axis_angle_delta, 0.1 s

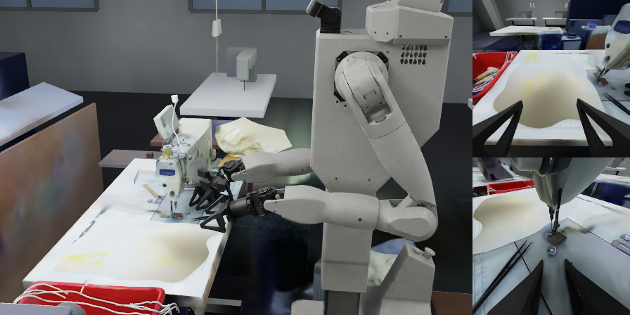R 551 -32 23, 57 72 -40, 79 -62 1, 35. L 450 249 117, 93 1 -36, 1 -100 0, 89. Camera 141 1729 869, 14 -93 -34, -99 -14 0

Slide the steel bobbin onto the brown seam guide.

right position: 0.3 0.8 -0.4; rotation: 0.54 0.73 0.43 0.3; gripper: 3.5
left position: 0.0 0.2 0.0
